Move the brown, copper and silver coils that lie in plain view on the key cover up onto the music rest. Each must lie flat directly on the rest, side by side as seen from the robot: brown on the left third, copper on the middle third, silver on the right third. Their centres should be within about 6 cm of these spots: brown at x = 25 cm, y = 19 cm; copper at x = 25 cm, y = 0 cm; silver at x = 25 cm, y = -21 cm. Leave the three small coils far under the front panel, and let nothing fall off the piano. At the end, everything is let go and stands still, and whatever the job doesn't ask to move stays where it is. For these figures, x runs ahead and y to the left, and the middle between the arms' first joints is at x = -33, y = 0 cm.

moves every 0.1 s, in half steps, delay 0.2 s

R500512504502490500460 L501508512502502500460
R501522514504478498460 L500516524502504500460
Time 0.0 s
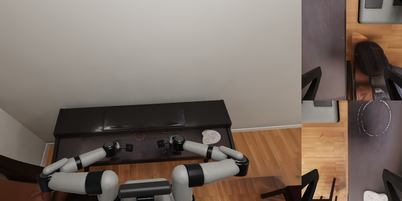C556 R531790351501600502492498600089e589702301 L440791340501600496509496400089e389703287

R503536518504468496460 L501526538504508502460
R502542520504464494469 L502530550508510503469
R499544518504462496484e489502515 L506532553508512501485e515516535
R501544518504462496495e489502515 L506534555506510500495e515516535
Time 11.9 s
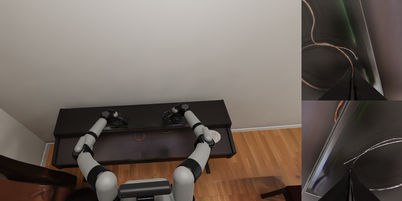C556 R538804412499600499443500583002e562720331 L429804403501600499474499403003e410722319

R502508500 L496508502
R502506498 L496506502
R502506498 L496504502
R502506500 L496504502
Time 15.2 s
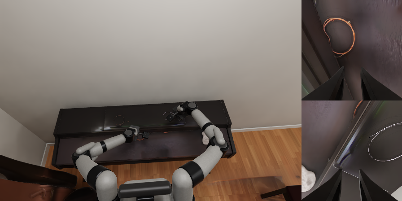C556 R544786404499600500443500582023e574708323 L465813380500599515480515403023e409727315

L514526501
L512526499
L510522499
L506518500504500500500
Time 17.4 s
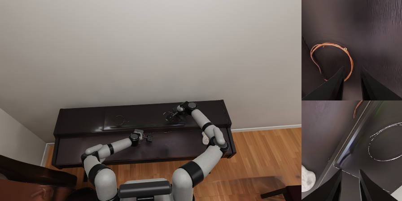C556 R544786404499600500443500582023e574708323 L470825380499599517482516403023e416737317

L502510502
L500508502
L502508502
L502508502
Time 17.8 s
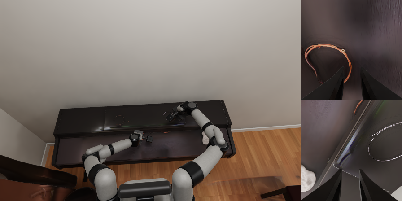C556 R544786404499600500443500582023e574708323 L469827380498599517482516403023e416738317

L502510502
L500500500
hold
L500500498
L500498498
hold
L500498500500500500478
L500498500500500500477
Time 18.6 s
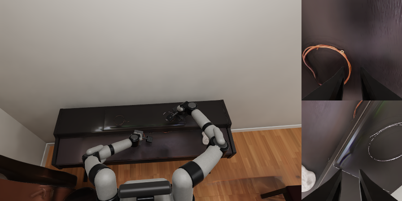C556 R544786404499600500443500582023e574708323 L469828380498599517482516403023e416738317

L500498498500500500489
hold
hold
hold
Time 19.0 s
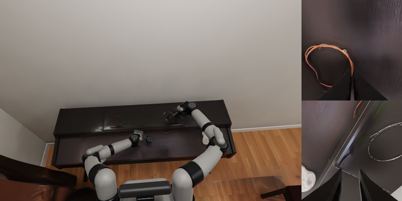C556 R544786404499600500443500582023e574708323 L469828380498598517482517403003e416738317

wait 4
L501502484
L503504466
L505482462496500500498
L506458470
L509422493492498499498
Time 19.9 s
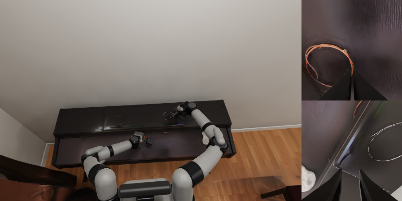C556 R544786404499600500443500582023e574708323 L470827375499599516481516403003e414736316

L509400509492498499498
L508390525492498499498
L509390533492500499498
L507410541492500499498
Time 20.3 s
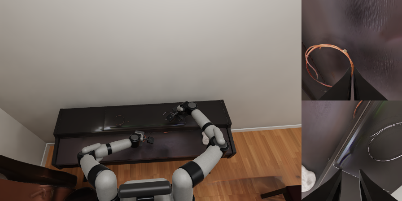C556 R544786404499600500443500582023e574708323 L473813373499599511481510402003e412730317

L510428549494500500498
L508464531
L505488510
L504500498
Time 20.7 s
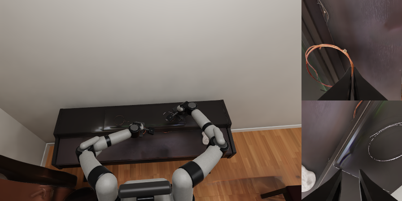C556 R544786404499600500443500582023e574708323 L473796382499600507482507402003e414720320

L502502496
L502502496
hold
hold
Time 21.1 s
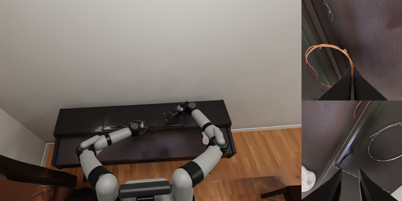C556 R544786404499600500443500582023e574708323 L474796382499600507482506402003e415720321

hold
L504504524
L506506551496500498498
L510504571
L512502575498500500498
L513506563496500500498
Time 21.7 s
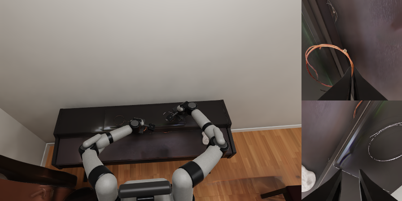C556 R544786404499600500443500582023e574708323 L474798390500600503482503402003e419721324

L514508557
L510510551
L509512543498502500498
L507510533
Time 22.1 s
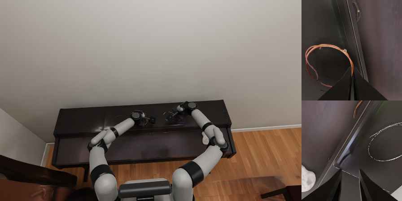C556 R544786404499600500443500582023e574708323 L476799400501600501483501402003e427723328

L506506527
L505508518
L501512512
L499512510
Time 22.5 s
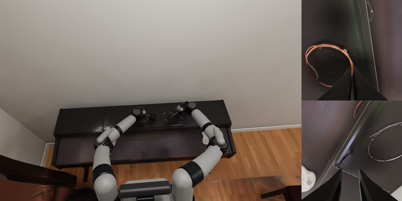C556 R544786404499600500443500582023e574708323 L477801406501600500482500402003e434725330

L497510510
L499506510
L499506512
L499508512
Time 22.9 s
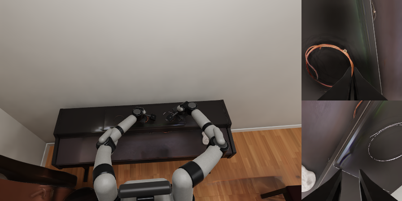C556 R544786404499600500443500582023e574708323 L477804407501600498482499402003e436726331

L499506512
L499502508
L499500508
L497500508
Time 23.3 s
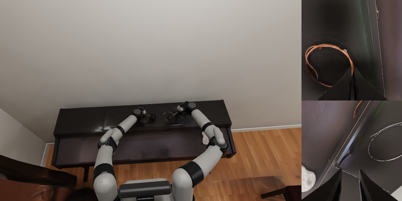C556 R544786404499600500443500582023e574708323 L477805408501600498482499402003e438727331

L498500506
L498500506
L498500506
L498500504
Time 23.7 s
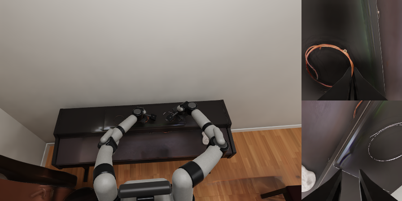C556 R544786404499600500443500582023e574708323 L477805408501600499482499402003e438727331

hold
L498498502500500500522
L498498502500500500522
L500496502500500500517
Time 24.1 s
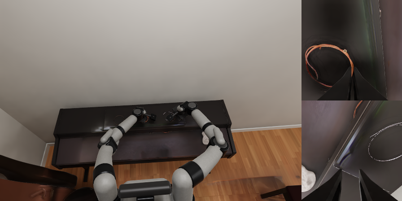C556 R544786404499600500443500582023e574708323 L477805409501600500482500402004e438727331

hold
L498478500
L498458498
L495428482
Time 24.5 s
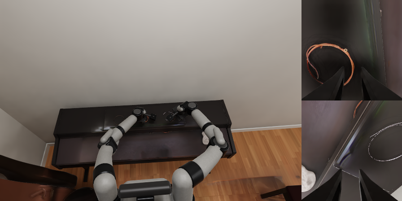C556 R544786404499600500443500582023e574708323 L477805409501600500482500402023e436725331

L491412463
L485420457
L477436460
L484468475
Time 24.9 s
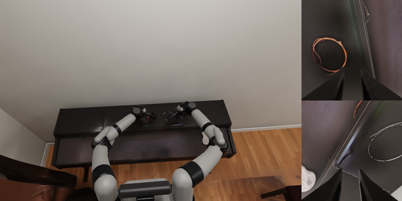C556 R544786404499600500443500582023e574708323 L477790403502600501481501402023e430720329

L491488487e494478498
L498500494e504486500
hold
hold
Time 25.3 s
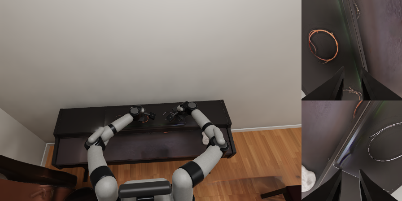C556 R544786404499600500443500582023e574708323 L475786400501600500481500402023e425716328

L502496500
hold
hold
hold
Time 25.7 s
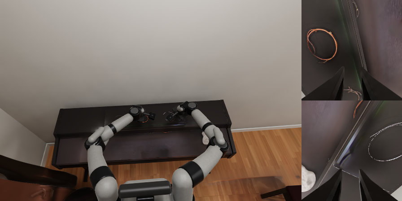C556 R544786404499600500443500582023e574708323 L475786400501600500481500402023e425715328

hold
hold
hold
hold
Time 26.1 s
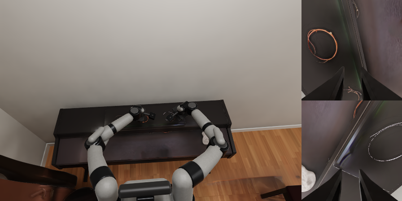C556 R544786404499600500443500582023e574708323 L475786400501600500481500402023e425715328

hold
hold
hold
hold
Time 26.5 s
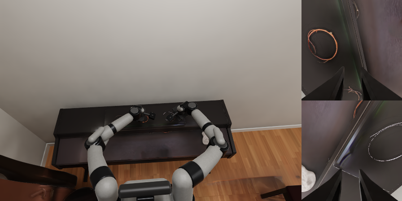C556 R544786404499600500443500582023e574708323 L475786400501600500481500402023e425715328

hold
hold
hold
hold
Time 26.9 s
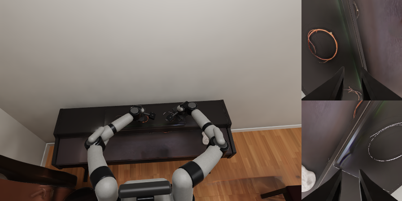C556 R544786404499600500443500582023e574708323 L475786400501600500481500402023e425715328

done
